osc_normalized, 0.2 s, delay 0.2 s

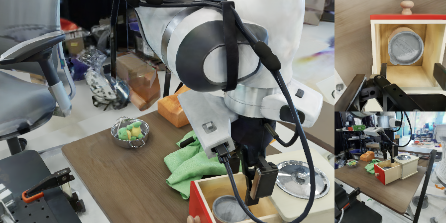R 573 -141 121, 1 0 -100, 32 95 0, 71. Camera 235 -422 546, 46 70 -54, 84 -55 0

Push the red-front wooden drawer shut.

[-0.003, 0.004, 0.001, 0.000, 0.000, 0.000, -0.63]
